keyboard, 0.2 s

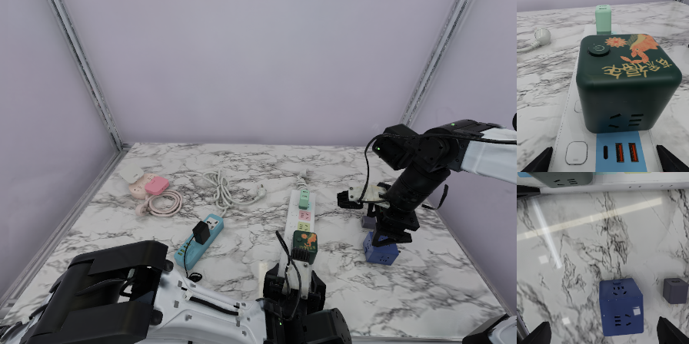R 269 436 325, -17 98 4, 24 0 97, 78. L 95 547 277, 20 35 91, 98 -1 -22, 78. Camera 575, 1 65 76, 100 -2 0

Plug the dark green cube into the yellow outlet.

R> a17 s5 i2 j8 x1 L> x41
